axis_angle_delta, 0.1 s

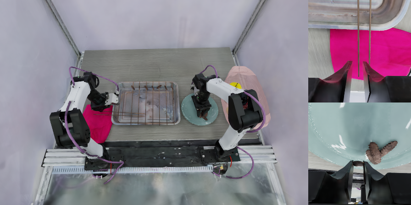R 232 -236 43, -9 1 -100, 13 -99 -2, 18. L 274 316 98, -1 -28 -96, -100 1 1, 17. Camera -154 37 941, 47 -1 -88, -5 -100 -1

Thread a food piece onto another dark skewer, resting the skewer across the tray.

right position: 1.6 0.4 -0.3; rotation: -0.17 -0.92 -0.34 4.8; gripper: 1.6
left rotation: -0.95 -0.30 -0.03 0.1; gripper: 1.8
